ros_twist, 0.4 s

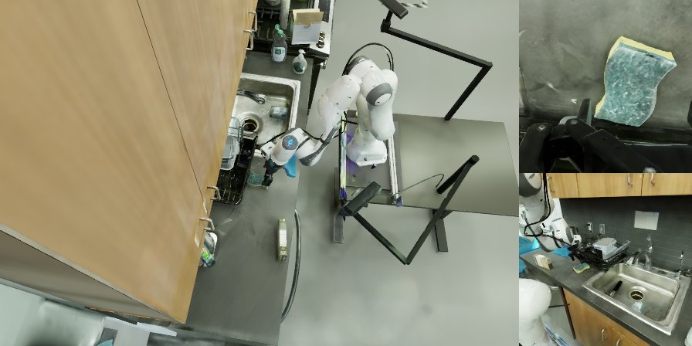R 510 239 199, 29 -2 -96, 4 100 -1, 89. Camera 508 1063 1856, 1 -45 -89, -100 -4 1

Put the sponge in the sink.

twist: {linear: {x: 0.022, y: 0.000, z: -0.074}, angular: {x: 0.00, y: 0.00, z: 0.00}}
gripper: {position: 0.089}
